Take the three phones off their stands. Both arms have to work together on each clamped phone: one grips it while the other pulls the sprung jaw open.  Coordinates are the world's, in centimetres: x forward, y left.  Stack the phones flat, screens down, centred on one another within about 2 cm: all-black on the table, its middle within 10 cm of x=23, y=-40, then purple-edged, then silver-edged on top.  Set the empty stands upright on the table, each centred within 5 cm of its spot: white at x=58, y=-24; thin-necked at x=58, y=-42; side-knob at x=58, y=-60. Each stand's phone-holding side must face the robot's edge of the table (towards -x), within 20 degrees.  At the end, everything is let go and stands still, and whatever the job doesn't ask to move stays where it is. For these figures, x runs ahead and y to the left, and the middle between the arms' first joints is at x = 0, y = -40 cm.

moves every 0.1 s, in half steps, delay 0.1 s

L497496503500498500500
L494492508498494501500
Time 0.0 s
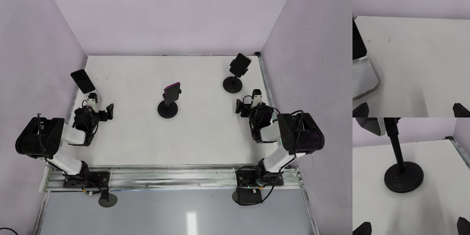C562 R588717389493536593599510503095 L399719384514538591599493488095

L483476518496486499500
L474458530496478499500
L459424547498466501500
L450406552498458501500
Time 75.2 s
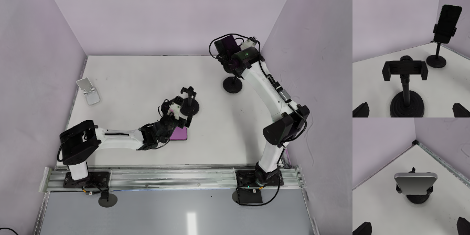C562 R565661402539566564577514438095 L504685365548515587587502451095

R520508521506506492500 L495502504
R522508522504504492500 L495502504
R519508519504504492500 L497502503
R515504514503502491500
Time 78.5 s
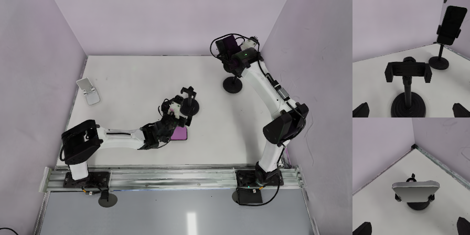C562 R567662406542564565576514437095 L504685368545514588589501455095

R506498500 L528502565
R507498502 L529502562505502503500
R507498502 L526500546504504505500
R506498500 L524500534504506505500
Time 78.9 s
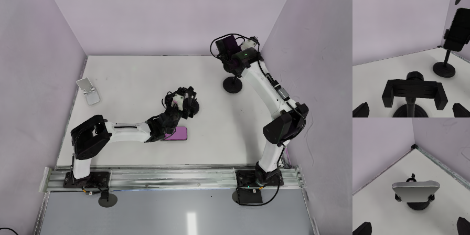C562 R567662406542563565576514437095 L508685380542512590591500458095

R506498500 L520502523502506506500
R506498500 L516506518500506506500
R507498502 L512508511500504506500
R507498502 L509510508501504508500
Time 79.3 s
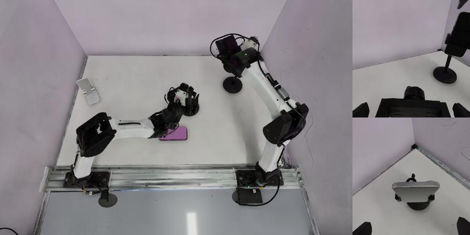C562 R567662406542563565576514437095 L510685383543510590590499457095

R506500500 L505512503499504509460
R504500501 L503512501499504509460
R504500501 L503510501499504509460
R504496501 L500510500498504507460
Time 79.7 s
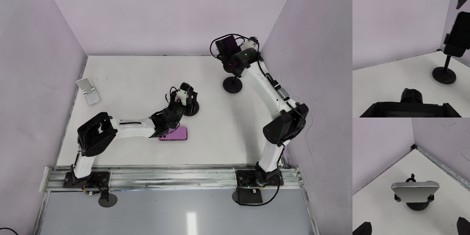C562 R567662406542563565576514437095 L511685383544510589590500456071

R504498501 L500510500498504507460
R504498501 L501510502498504507460
R504496501 L501486502503502501490
R504496501 L501462502506502494490
R504496501 L499442503510502486490
R504496501 L499424503513502481490
R504496501 L499412503514502479490
R504498501 L499400503515502476490
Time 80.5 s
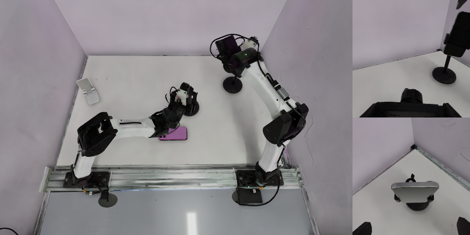C562 R567662406543563565576513437095 L511685383544510589590500456071

R503498501 L498392501515502476490
L498386501516502478490
L499380503516500478490
L497376505515500476490
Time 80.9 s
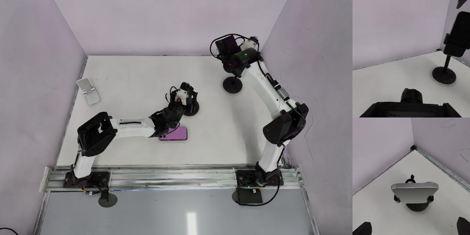C562 R567662406543563565576513437095 L511684383544511589590500456071

L492378520513496477490
L487384532513492477490
L479388553513484477490
L476398569513480477490
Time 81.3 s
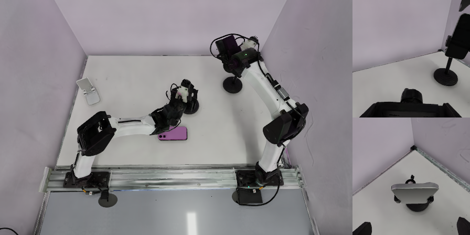C562 R567662406543563565576514436095 L510680388541511591591500459071

L472410583512474479490
L469426590511470482490
L471434571509474482490
L468434569511474482490
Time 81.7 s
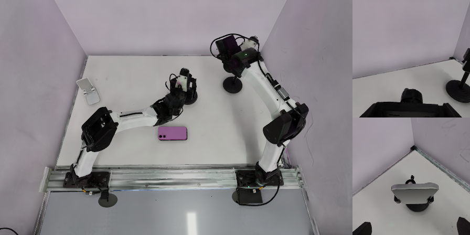C562 R567662406543563565576513436095 L508679400531510595595500469071

L466428570511474482490
L469418565514476479490
L467416568514476479490
L455418574514472479490
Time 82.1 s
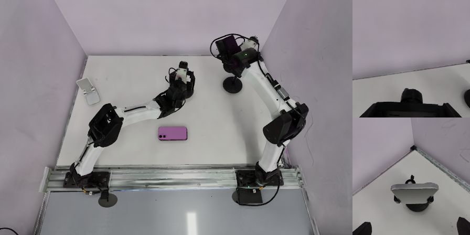C562 R567662406543563565576513436095 L505680410521511597598501479071

L459418566513474481490
L452418571513472481490
L447418570513472483490
L455418555513476483490
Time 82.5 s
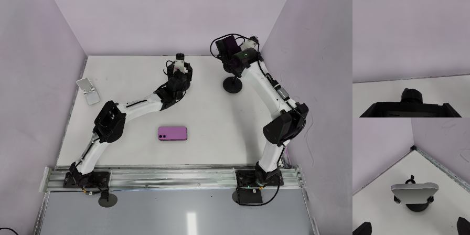C562 R567662406543563565576513436095 L500679422509510599600500491071

L458424545513478483490
L461430536511480484490
L472440524513486483490
L480448511513490483490
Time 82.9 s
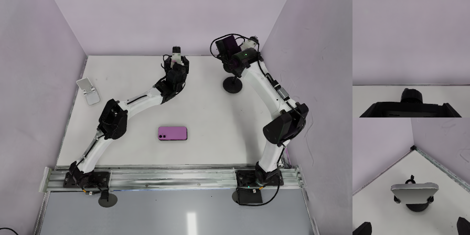C562 R567662406543563565576513436095 L495679430500510599600500500071

L487452500513494483490
L491450497515496482490
L492466496511496488490
L495484497508496491490
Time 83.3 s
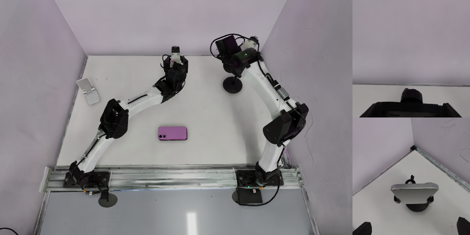C562 R567662406543563565576513436095 L494682431499511599600500501071

L495504497504498494490
L495518497502498499490
L495522497498498501490
L497534497496500506490
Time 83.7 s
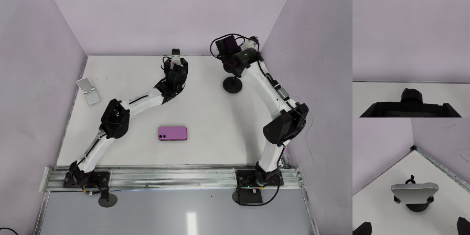C562 R567662406543563565576513436095 L494685431499512599600501501071

L497532497496500506525
L497532497496500506525
L497530497494500506524
L497532497494500506500
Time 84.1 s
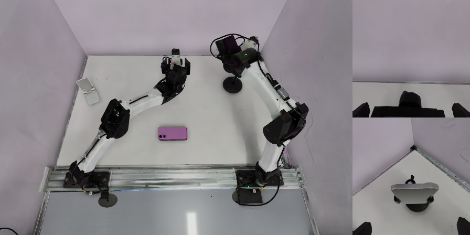C562 R567662406543563565576513436095 L494685431499511599600501501095

L497530497494500506500
L497526497494500506500
L499526496496500506500
L498524488496500506500
L498522480496500506500
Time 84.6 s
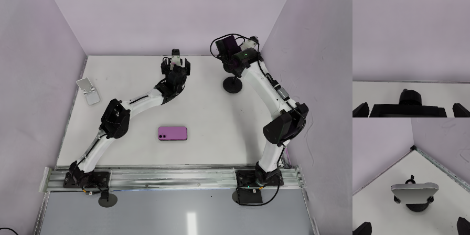C562 R567662406543563565576513436095 L494686430499512599600501501095

L498516456496500506500
L502496434
L502466411499502498500
L504424398506504492500
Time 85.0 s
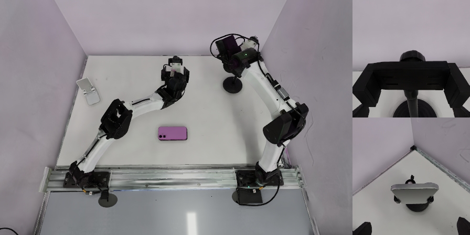C562 R567662406543563565576513436095 L494699422499520598599511499095

L500402422510502486500
L481396430508510485500
L464412434503516489500
L463440445498516494500
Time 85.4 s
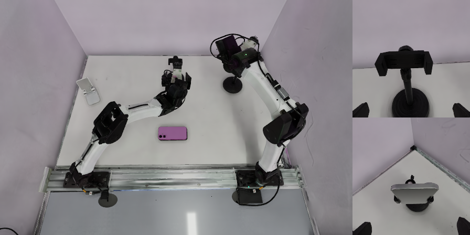C562 R567662406543563565576513436095 L491691411503519598599509495095

L462434443498526492500
L462432443495536491500
L458448442492536496500
L455440441494540494500
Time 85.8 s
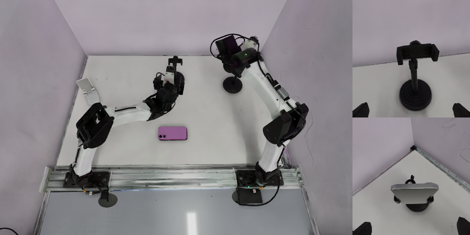C562 R567662406543563565576513436095 L485686403516523596598506482095

L453438442494544494500
L458458442493542498500
L456462437494544500500
L457466432494548502500
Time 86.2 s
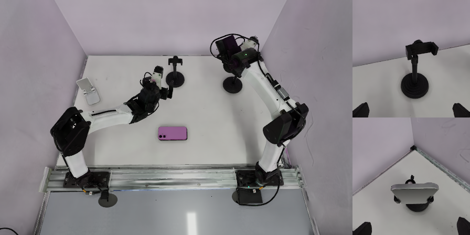C562 R567662406543563565576513436095 L477680396533526591594502466095

L455480428493546504500
L450478426495546504500
L454480423497548503500
L454492416495548504500
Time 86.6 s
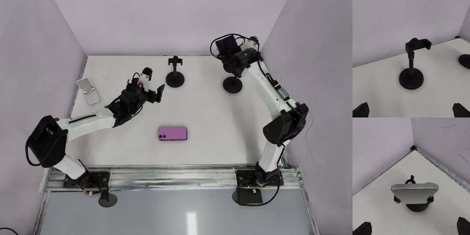C562 R567662406543563565576513436095 L469677388546527584588501452095

L452496412495550504500
L454498410495550504500
L452504406495552504500
L453508402495552504500
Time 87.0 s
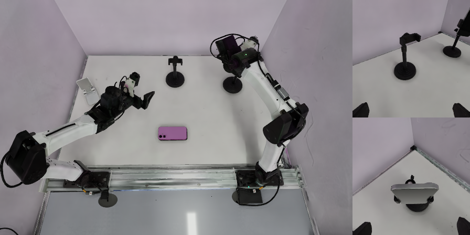C562 R567662406543563565576513436095 L457675378562528573576499435095

L459514402495550504500
L469518407495546504500
L483520421495540504500
L488522430495534504500
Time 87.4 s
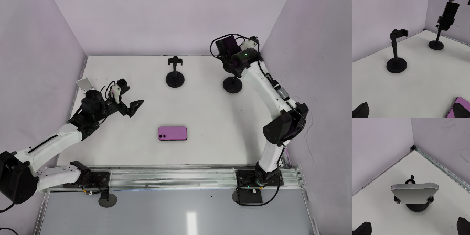C562 R567662406543563565576513436095 L451674369572527564566498425095

L488524439495530504500
L488524443495526504500
L490518449496522501500
L491518454496520501500
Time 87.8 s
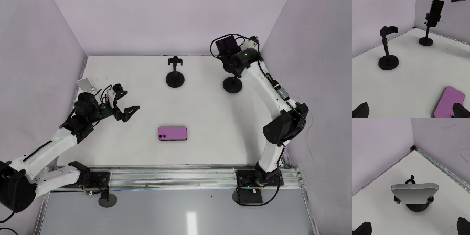C562 R567662406543563565576513436095 L449675364578528557559498420095

L493518460496518501500
L492518463497516503500
L494518462497516503500
L494520462497516503500
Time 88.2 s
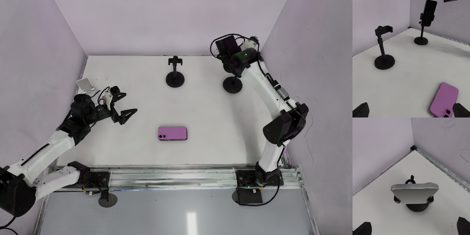C562 R567662406543563565576513436095 L447675361581527553555497417095

L496520468497512503500
L498520473497510503500
L501518477497510503500
L501518479497508503500
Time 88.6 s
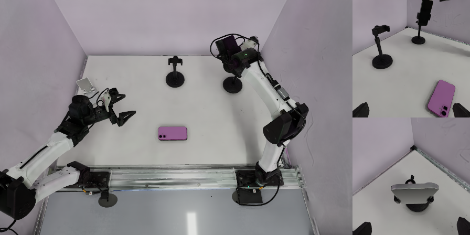C562 R567662406543563565576513436095 L447675359581527551554497416095

L501516479496508501500
L500516481496506501500
L500516481496506501500
L500516481496506501500
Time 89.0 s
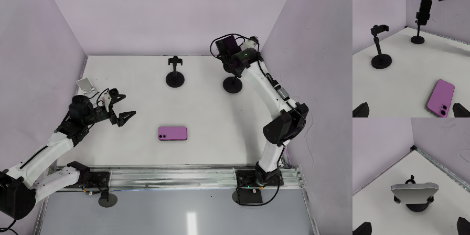C562 R567662406543563565576513436095 L447675359582527551554497416095

L500514481496506501500
L500514481496506501500
L500514481496506501500
L500514481496506501500
L500514481496506501500
L501512483499506503500
L501510489
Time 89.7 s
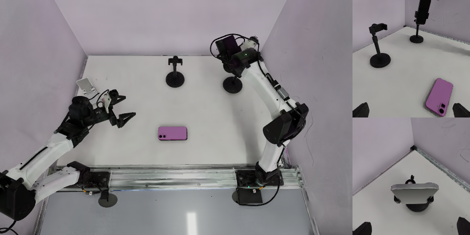C562 R567662406543563565576513436095 L447676358582528550552496415095

L501506496
L501506497
L499504498
hold
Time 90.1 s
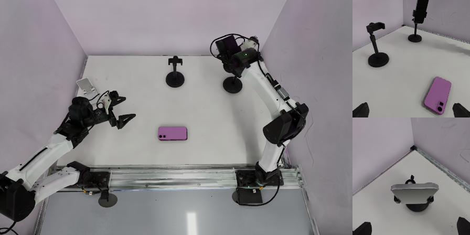C562 R567662406543563565576513436095 L447677357583528549551497414095

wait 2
R504504507
R508510512
R521522531
R530534547499498498500
R531540557
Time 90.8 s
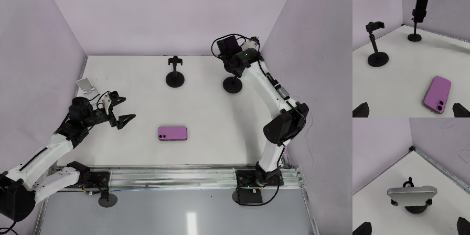C562 R571664408545562564575512435095 L447677357583528548551497414095

R524546561
R510546556499494503500
R499546549497494503500
R494542540497494503500
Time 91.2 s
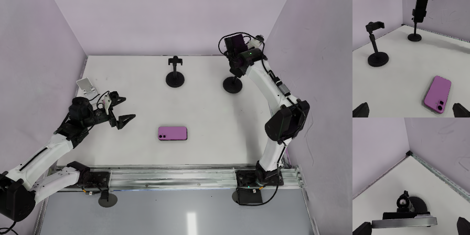C562 R577668414547561564575511434095 L447677357583528548551497414095

R492536534497494503500
R492530528499494504500
R493528523497494505500
R491528518497494503460
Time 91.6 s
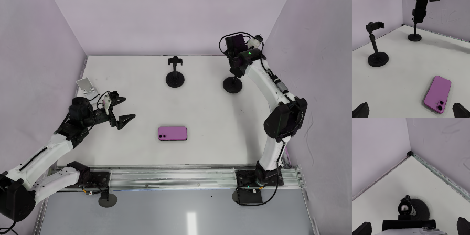C562 R578670417546561564575512435095 L447677357583528548551497414095

R489524516497494503460
R488522514497496503460
R491524511497496503460
R491524511497498503460
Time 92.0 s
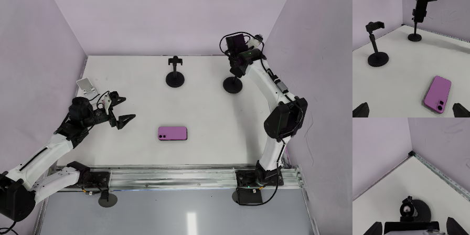C562 R578670417545561565576512436071 L447677357583528548551497414095

R491524511497498503460
R492502515505500503490
R496482520514502504490
R499462523520504504490
R500444527529506505490
R502432527531506505490
R503422528533508506490
R502414527533508506490
R502408527533508506490
R502400525533508506490
R501396523533506506490
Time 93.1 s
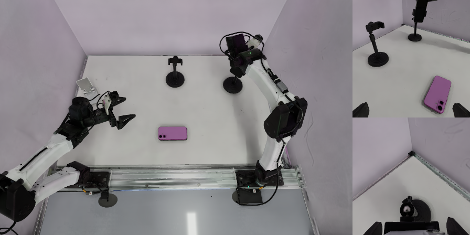C562 R578669417545561565576512436071 L447677357583529548551497414095

R490394516533504504490
R480396511533502504490
R458398499531496505490
R440396490531492505490
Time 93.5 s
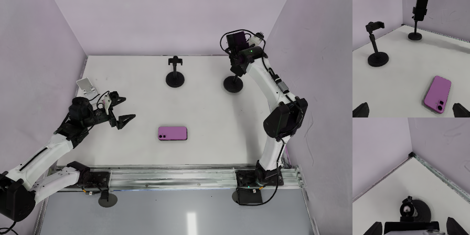C562 R577667417545562565576511436071 L447677357583529548551497414095

R420396480532488506490
R413390474534486508490
R434384479537492511490
R439384476540492512490
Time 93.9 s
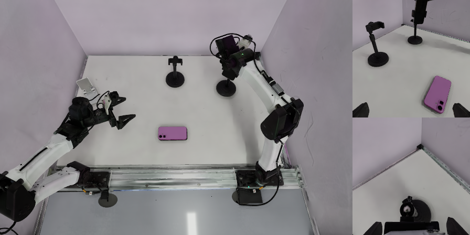C562 R561668412537563568584508447071 L447677357583529548551497414095

R442382471539494515490
R448384469539494515490
R441390462539492515490
R436400460537492515490
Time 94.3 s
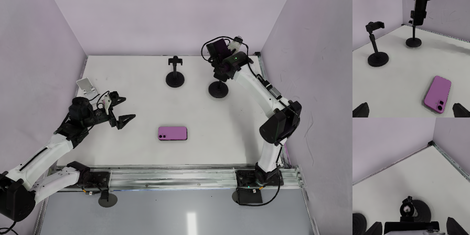C562 R552665407531563572588509454071 L447677357583529548551497414095

R445406467534494514490
R441406469535494516490
R439406467535494518490
R450406468533496519490
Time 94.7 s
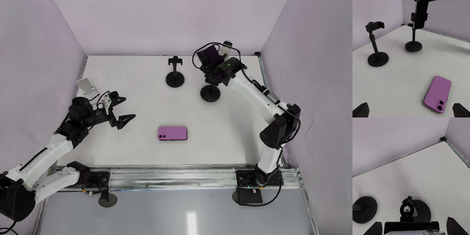C562 R541666401523563574593509463071 L447677357583529548551497414095

R444404464533496519490
R441402462534494520490
R451402466534496520490
R448402462532494521490
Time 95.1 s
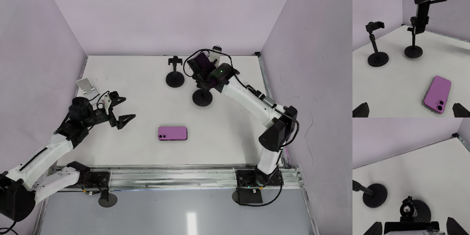C562 R530666394515563576596509473071 L447677357583529548551497414095

R445402461532494521490
R454402469532498521490
R457418472530498522490
R463432476531500524490
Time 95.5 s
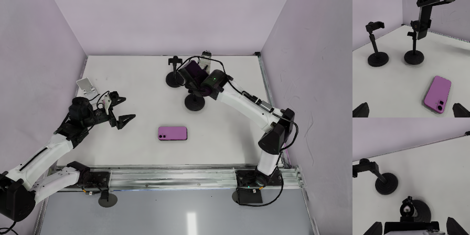C562 R520666387508563577598510482071 L447677357583529548551497414095

R480444492531506524490
R490448503531508524490
R496440512531510525490
R495444516530510526490
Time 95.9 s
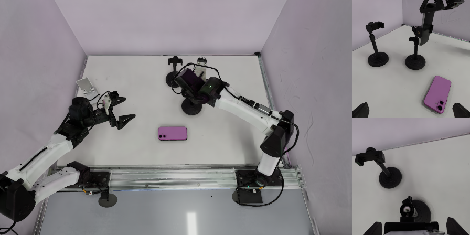C562 R519669384506561579598510485072 L447677357583529548551497414095

R494460513521508520490
R492476509514506517490
R492474507513504513490
R492486502508504510490
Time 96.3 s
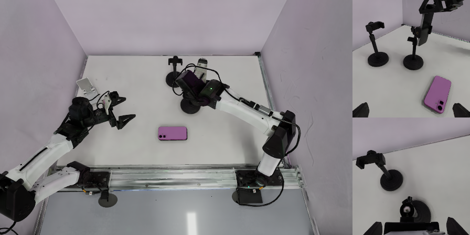C562 R518670384506560580598512484072 L447677357583529548551497414095

R492496501505502509490
R491504499502502506490
R491508499
R492514496499500504490
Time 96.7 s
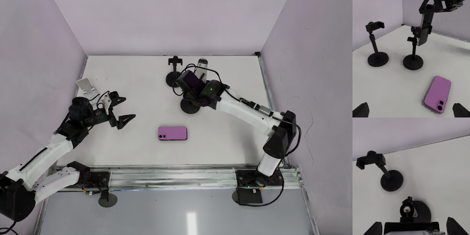C562 R519670384505560580598512484072 L447677357583529548551497414095

R492520496497500503490
R492526494494498502490
R491530492491498499490
R491536492491498497490
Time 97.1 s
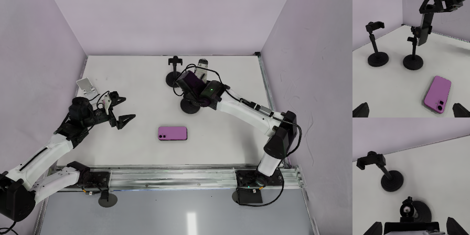C562 R519670384505559580598513484072 L447677357583529548551497414095

R493538492489498497490
R491536490489498497525
R491536490489498497525
R493536492489498497523
R491534492491498499500
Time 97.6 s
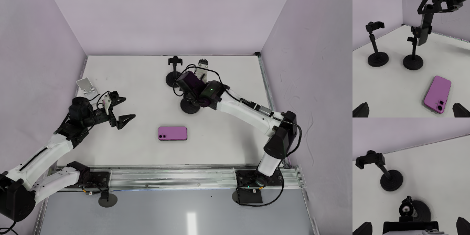C562 R519670384506560580598512484095 L447677357583529548551497414095

R489532493491498499500
R489530493492498501500
R488524496492498501500
R488524496492498501500
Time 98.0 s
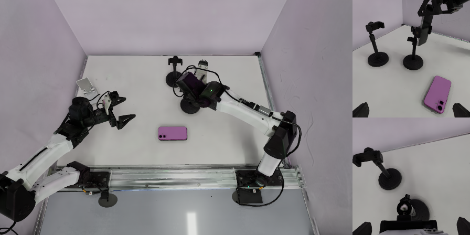C562 R519672384506561579598511484095 L447677357583529548551497414095

R488522496492498502500
R488522496494498502500
R488522496494498500500
R488522496494498500500
R486520496494498502500
R486520496494498502500
R488520496494498502500
R486520496494498502500
R488520496494498502500
R486520496494498502500
R486520496494498502500
R486520496494498502500
R486520496494498502500
R486520496494498502500
R488518496494498502500
